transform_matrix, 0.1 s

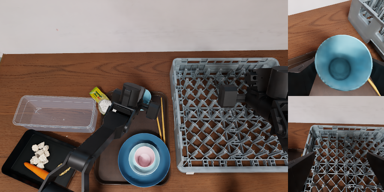R 353 -256 308, 76 -2 -65, -2 -100 1, 86. L 420 56 120, 67 -31 -68, -42 -91 0, 69. Camera 61 57 837, 46 -2 -89, -4 -100 0
right matrix: 0.647 -0.016 0.763 0.353 -0.001 -1.000 -0.021 -0.256 0.763 0.013 -0.646 0.308; gripper: 0.086
left matrix: 0.615 -0.422 0.666 0.420 -0.284 -0.907 -0.312 0.056 0.736 0.003 -0.677 0.120; gripper: 0.069

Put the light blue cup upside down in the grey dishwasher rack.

right matrix: 0.621 -0.028 0.783 0.348 -0.058 -0.998 0.010 -0.247 0.781 -0.051 -0.622 0.304
left matrix: 0.621 -0.396 0.676 0.415 -0.218 -0.916 -0.336 0.056 0.753 0.061 -0.656 0.124; gripper: 0.052
